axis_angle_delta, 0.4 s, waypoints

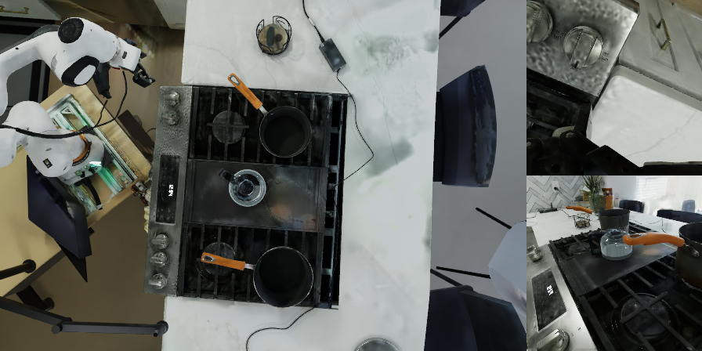R 402 -15 168, 24 -17 -95, 30 95 -10, 84. Camera 447 -565 1469, 2 3 -100, 78 -62 0

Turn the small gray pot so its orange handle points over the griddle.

position: 9.2 -11.5 7.6; rotation: -0.16 -0.21 -0.96 29.4
